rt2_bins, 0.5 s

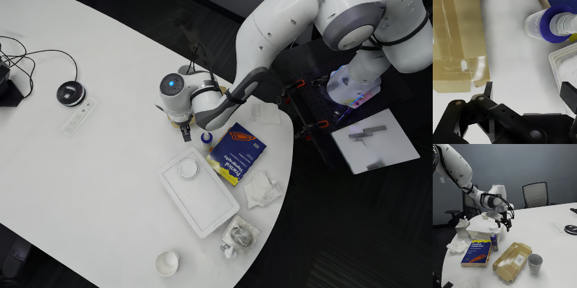R 678 -101 177, 0 0 -100, 17 99 0, 87. Camera 698 256 1096, -11 -26 -96, -92 39 0

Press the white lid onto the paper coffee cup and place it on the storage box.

0 142 168 129 129 127 145 0
